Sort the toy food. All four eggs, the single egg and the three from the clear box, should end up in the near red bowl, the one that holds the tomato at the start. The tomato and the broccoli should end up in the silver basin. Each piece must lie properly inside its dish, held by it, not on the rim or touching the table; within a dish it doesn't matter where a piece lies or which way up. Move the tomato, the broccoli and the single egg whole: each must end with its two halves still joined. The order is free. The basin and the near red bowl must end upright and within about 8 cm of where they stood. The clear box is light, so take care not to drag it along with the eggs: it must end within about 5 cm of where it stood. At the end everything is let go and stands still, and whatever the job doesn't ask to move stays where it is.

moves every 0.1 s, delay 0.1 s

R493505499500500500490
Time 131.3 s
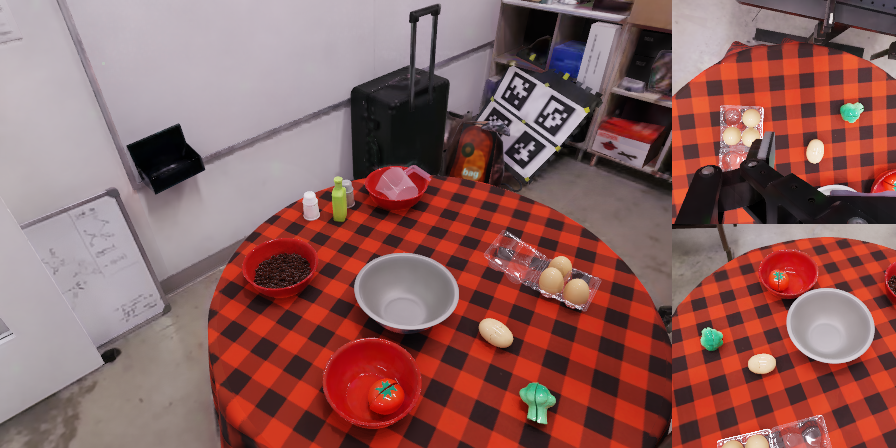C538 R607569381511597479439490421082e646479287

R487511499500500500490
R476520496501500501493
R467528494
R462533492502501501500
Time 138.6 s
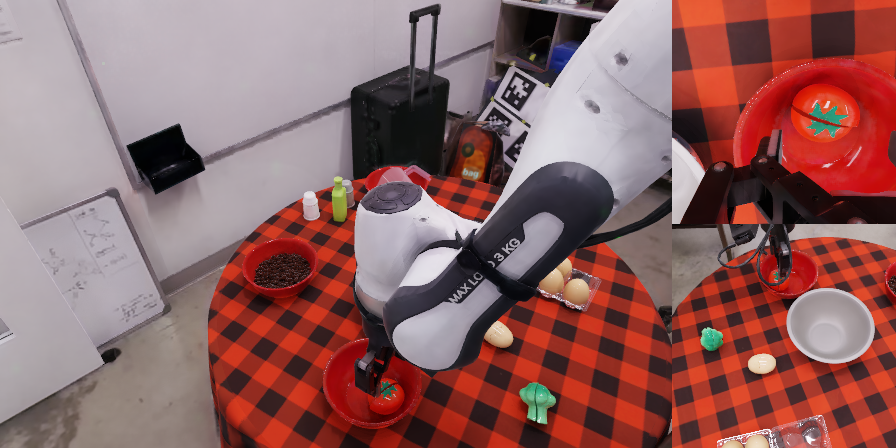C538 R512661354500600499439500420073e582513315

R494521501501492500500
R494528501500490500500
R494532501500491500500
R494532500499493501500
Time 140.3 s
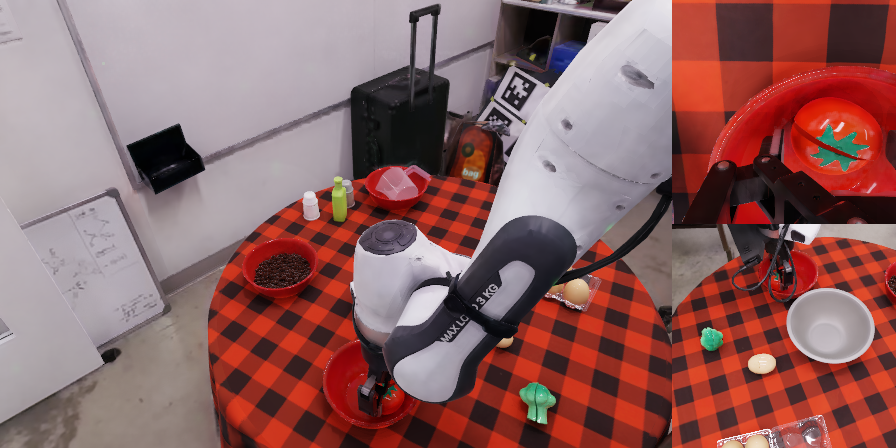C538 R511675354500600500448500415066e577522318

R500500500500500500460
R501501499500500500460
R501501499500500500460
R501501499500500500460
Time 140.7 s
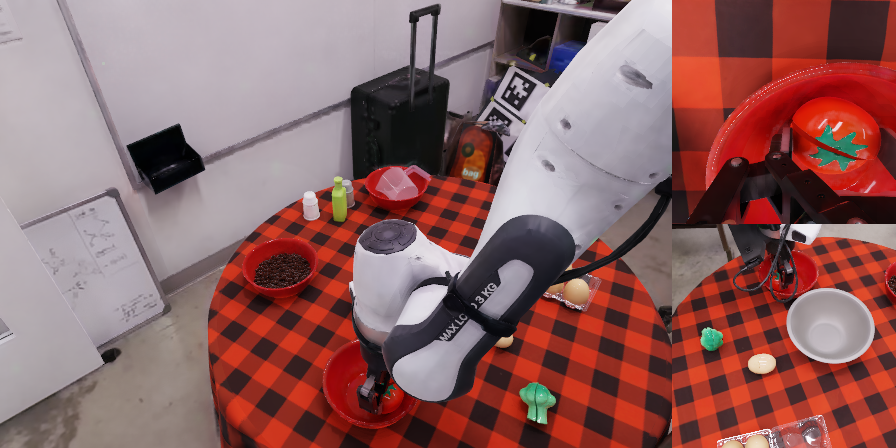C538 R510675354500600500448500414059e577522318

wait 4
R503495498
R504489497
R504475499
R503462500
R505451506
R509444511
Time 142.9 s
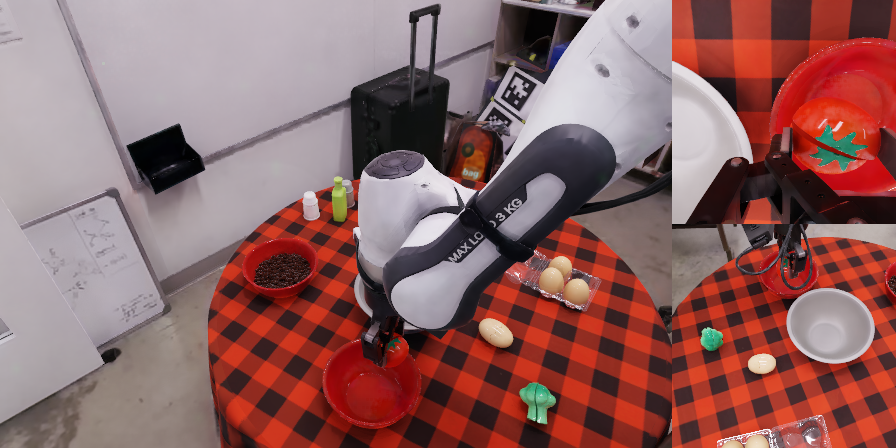C538 R513655362500600500448500415059e585511318

hold
R500503500
R499503501
R498502502
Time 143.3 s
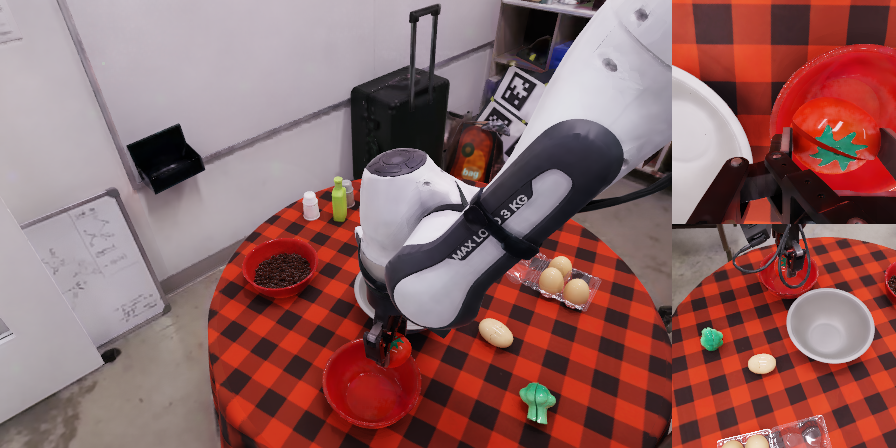C538 R514655361500600499448500415059e586510318

R498502503
R498502503
R498502503
R498502502
R498502502
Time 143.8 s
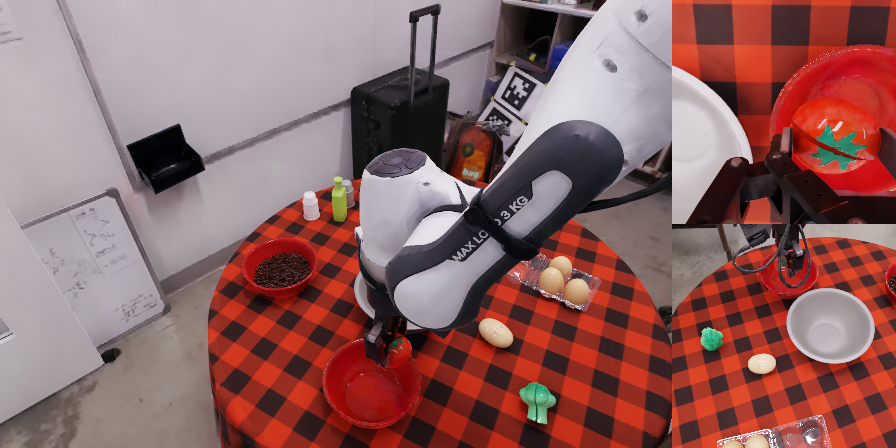C538 R514655362501600500448500415059e586510317

R498502502
R498502502
R498502502
R497502502
R497501501
R498501501
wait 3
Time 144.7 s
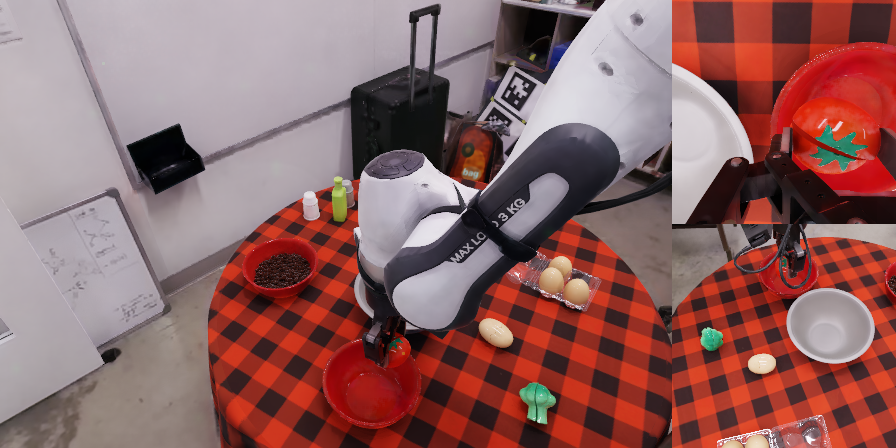C538 R513655362500600500448500415059e586510318

hold
R503493505
R506487509
R510484521
R514482530
R517483537
R521485540498498499490
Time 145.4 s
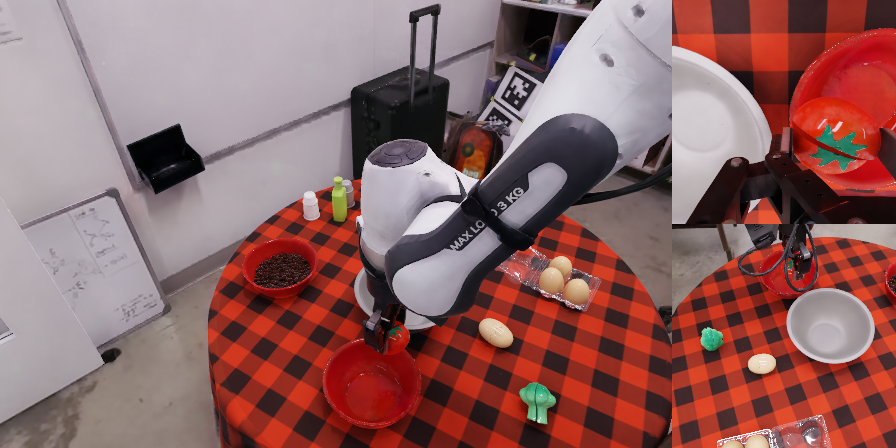C538 R514653370499600502446501416059e587510319

R522487540497497499490
R521490538497497499490
R520494537497497499490
R518499537496497499490
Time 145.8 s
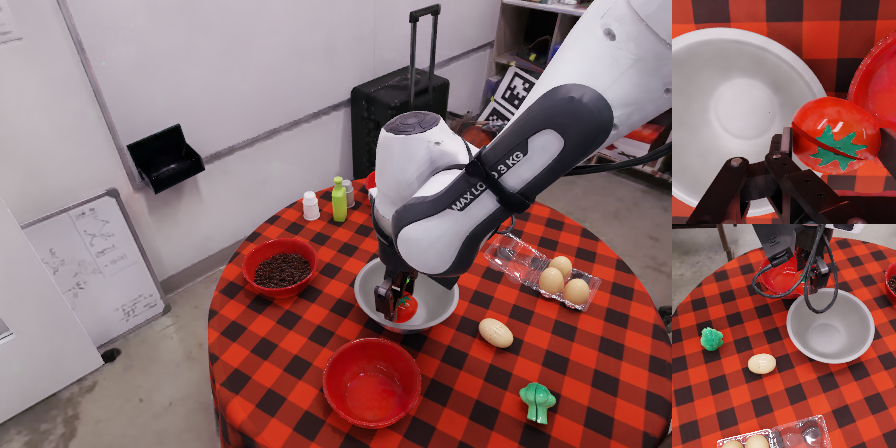C538 R520650383499600503446502416059e590511324

R517507536496497499490
R515514536496497499490
R514523531496498499490
R513530526496498499490
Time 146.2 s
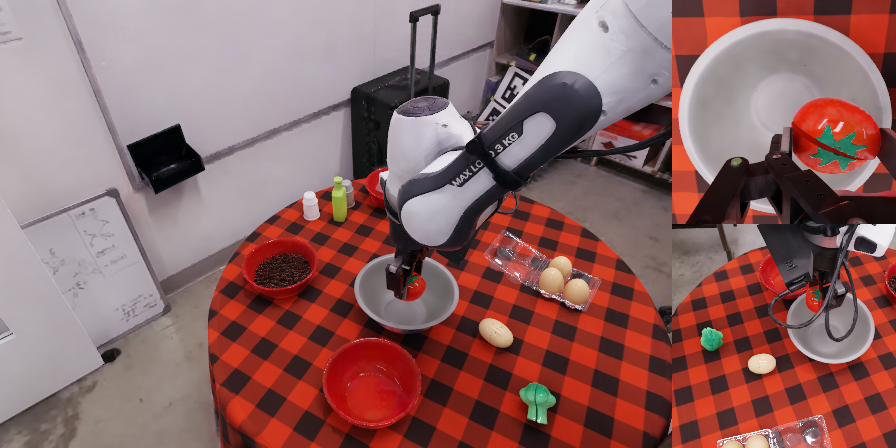C538 R525652395500600503446502416059e591514329

R510537517496498499490
R507539511497497500490
R503531506497497501490
R500526504498497502490
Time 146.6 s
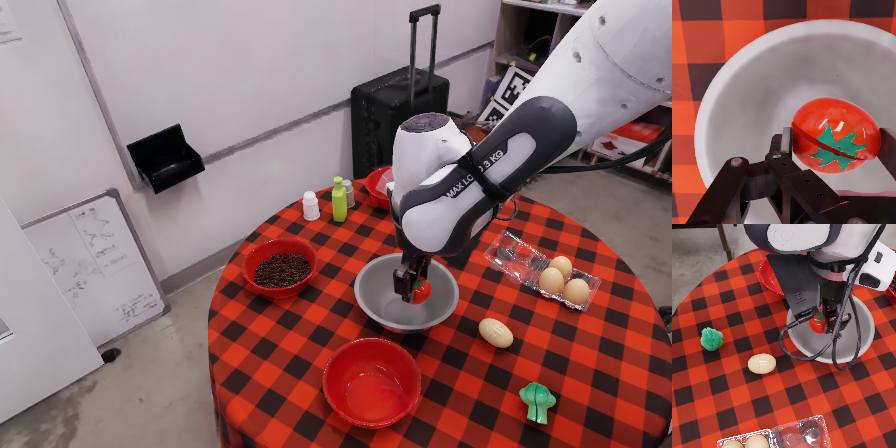C538 R528663398502600501446502416059e589521334

R499521503498498502490
R499518502498498502490
R499516502498498502490
R499514502498498502490
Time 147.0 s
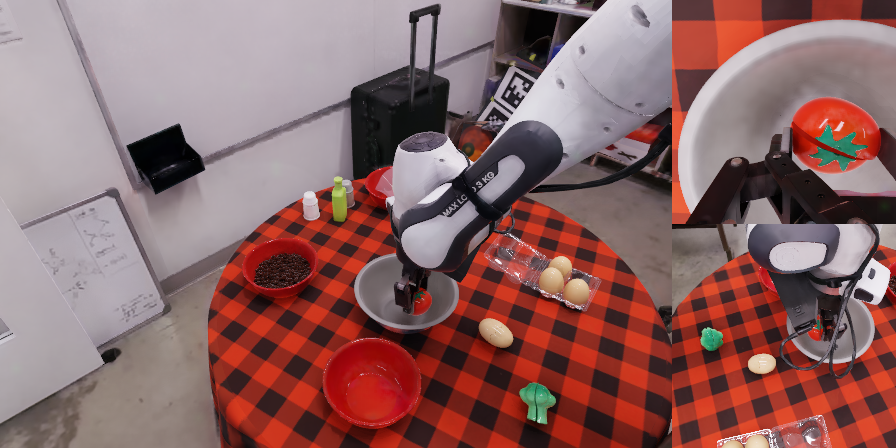C538 R529669398502600501447502415059e588525335

R499509502499498502490
R500507502499498503490
R500507501499498503490
R502507500498498502490
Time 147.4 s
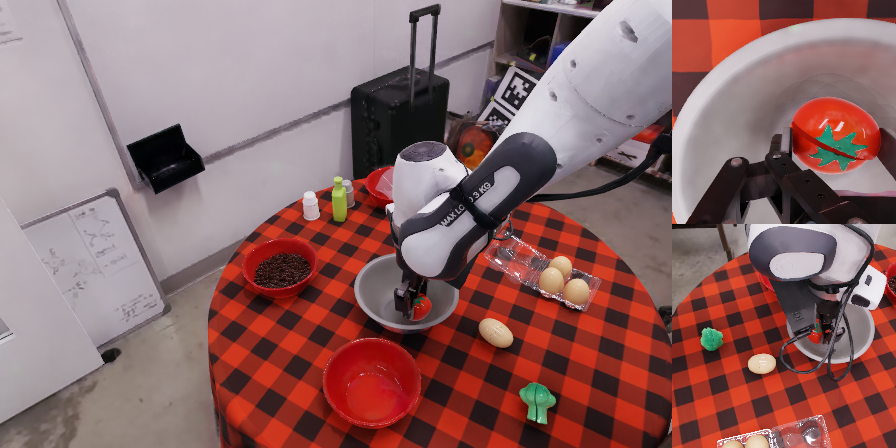C538 R529672398502600501447502415059e587528336

R502507500498499502490
R502506500498499502490
R501504501498499502490
R500502501498499502490
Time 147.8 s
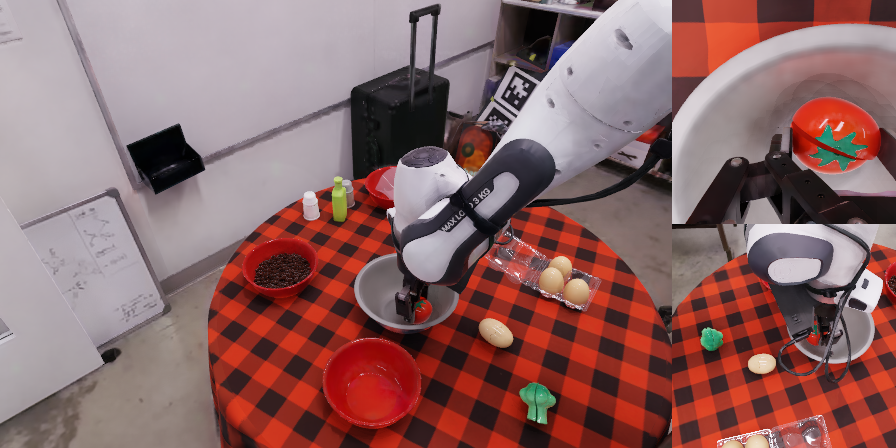C538 R529674398502600501447502415059e587529336

R500501502498499502490
R500500502498499502516
R500500502498499502516
R500500501498499502516
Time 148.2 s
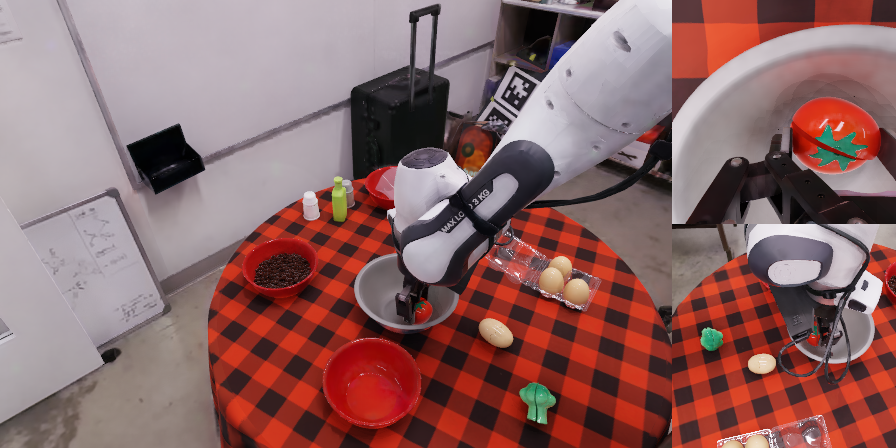C538 R529674398502600501447502415063e587529337

R499500500499499502511
R498500498
R498500497
R498500497
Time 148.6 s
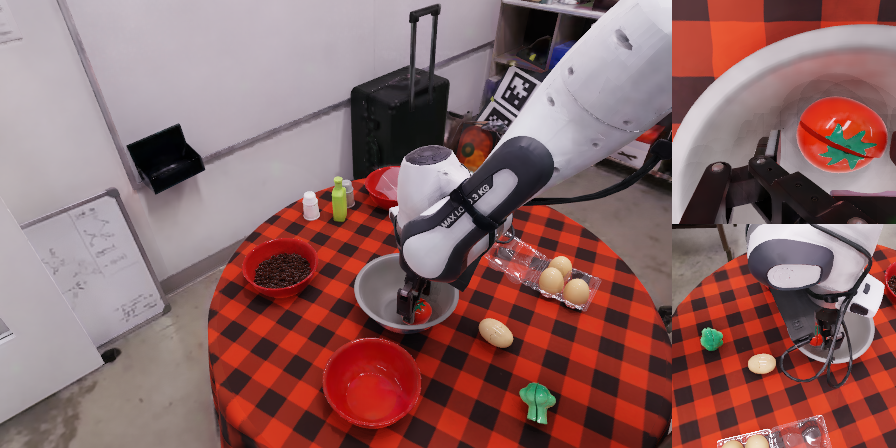C538 R529674399500600500448500415074e587529337

R499500498
hold
hold
hold
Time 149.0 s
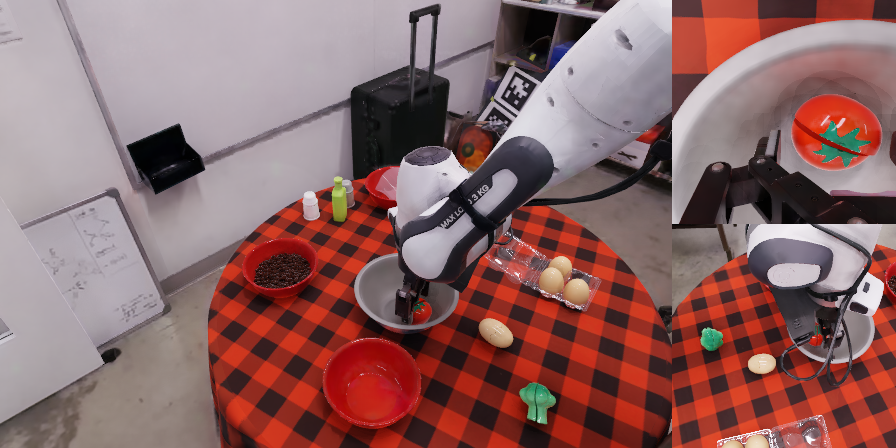C538 R529674398500600500448500415074e587529337

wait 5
R502491497
R503483496
R503470496
R503457496
R506449494499501499493
R511445490499503499493
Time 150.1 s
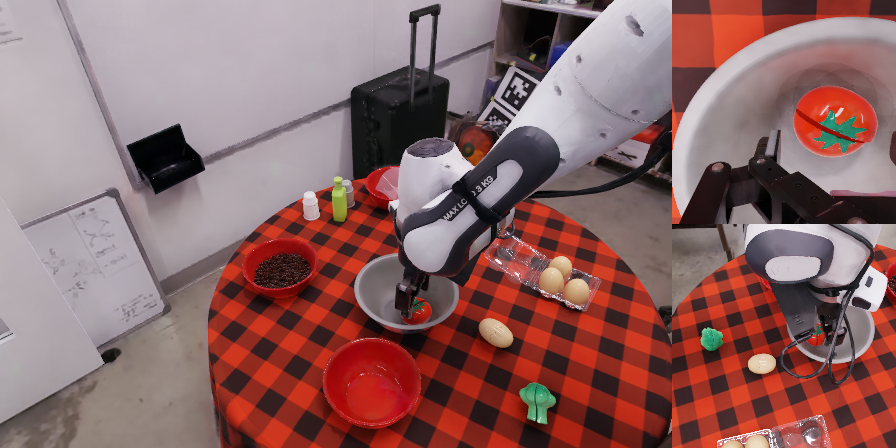C538 R528668399498600502448500415072e589524336

R522449486498505498495
R531454482498508497500
R542467480497510497500
R549478478497512497500
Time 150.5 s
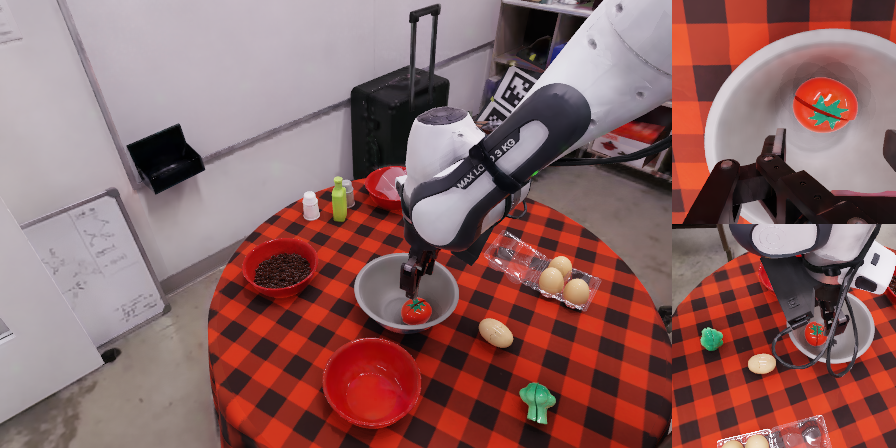C538 R532656398497600501444500417067e594515332

R552490477498513497500
R552497478499514498500
R549503479500514498500
R547505479500513499500
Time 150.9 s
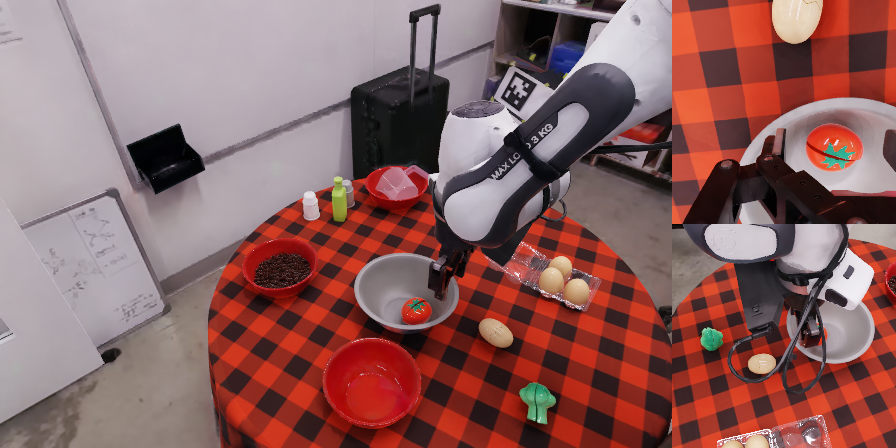C538 R546656392499600499436499423067e598508330

R533502485500510499500
R530501486501509499500
R526500488501509499500
R526501489501509499500
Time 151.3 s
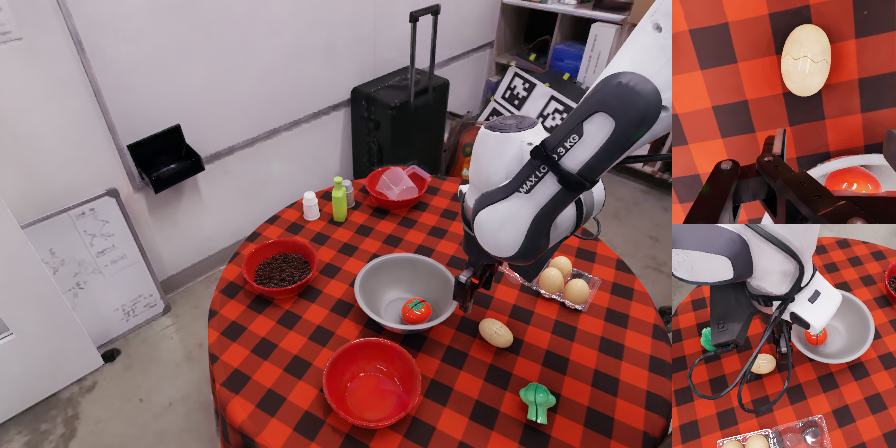C538 R555659389500600499430499428067e600506330

R520499491500507499500
R517499493500506500500
R514499495500505500500
R513499495501505500500
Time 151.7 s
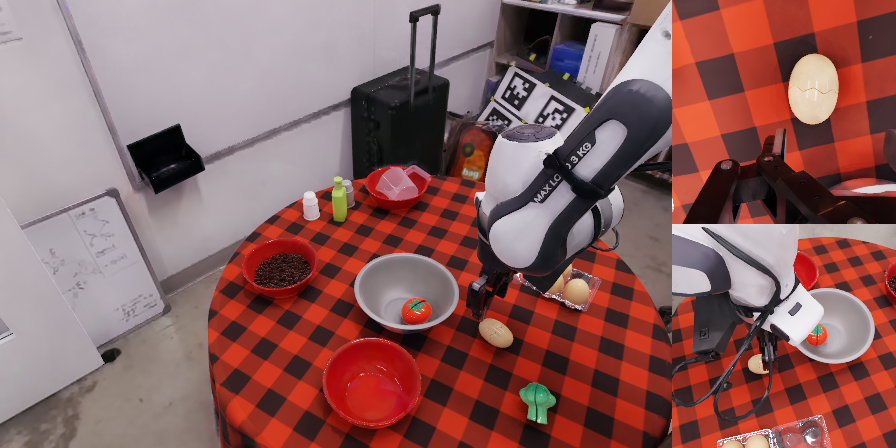C538 R560661387500600499427499431067e601506330

R512499495501504500500
R510500495500504500500
R510500495500504500500
R509500496500504500500
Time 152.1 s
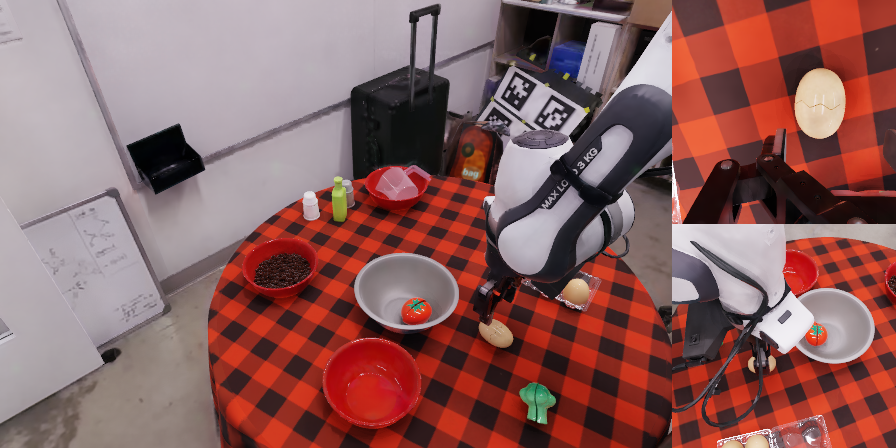C538 R563663385500600500426500433067e601506330

R508500496500504500500
R505499497500503500500
R503497498
R501497499
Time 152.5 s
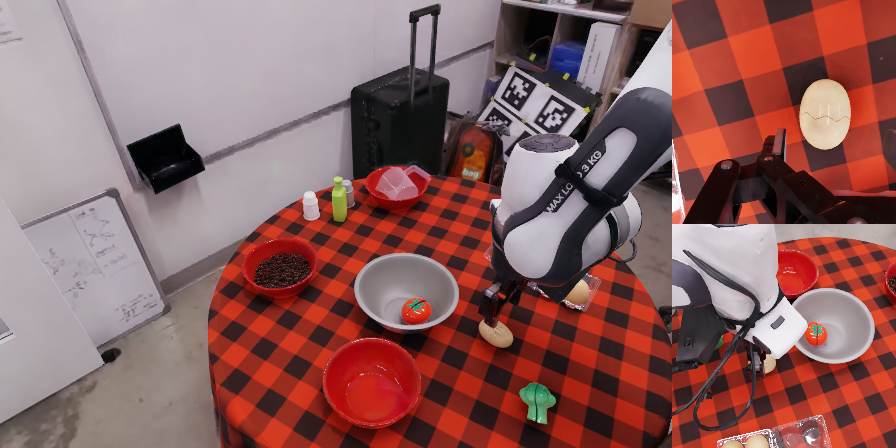C538 R565664385500600500425500434067e601506330

R501496499
R501496499
R501496499
R501496499
R500496499
R500497499
R500498499
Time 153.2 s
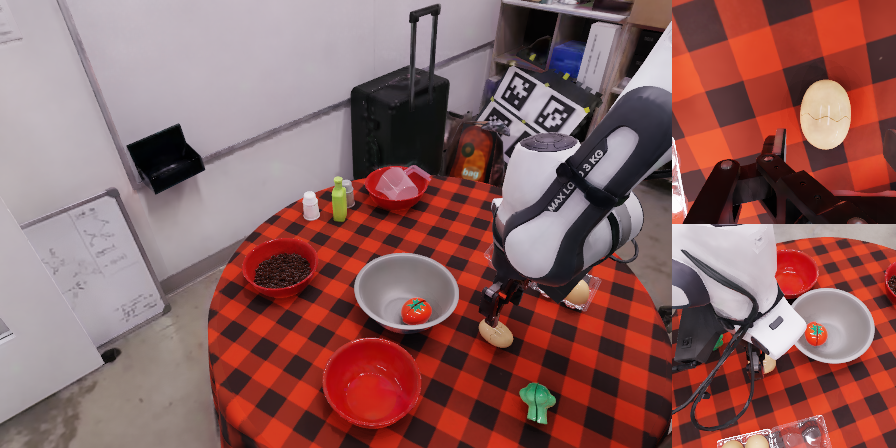C538 R565663385500600500424500435067e602505330

hold
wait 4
R498511500500497499500
R497520500500495499500
R497530501500494499500
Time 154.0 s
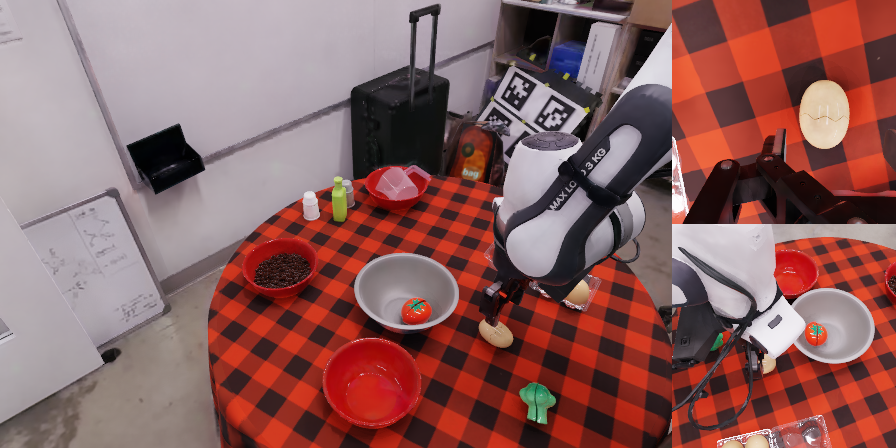C538 R565663384500600499424499435067e601506330

R497539503500493500500
R498540505501494500500
R499539507501495500500
R499530508501495500500
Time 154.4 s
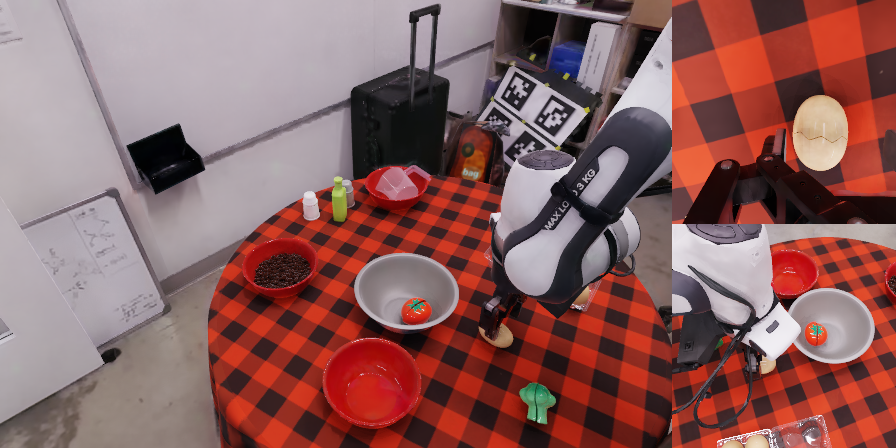C538 R566671382500600499426500433067e599510333

R498522509501496500500
R496514509501496501500
R496510510501496501500
R497508509501496501500
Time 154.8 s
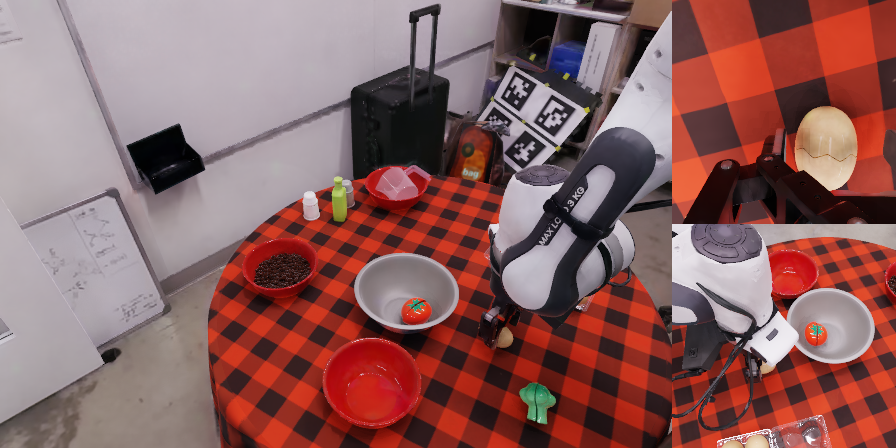C538 R566675382500600499426500433067e598513335

R498508509501496500500
R498508508501496500500
R498508507501497500500
R499506505500498500460
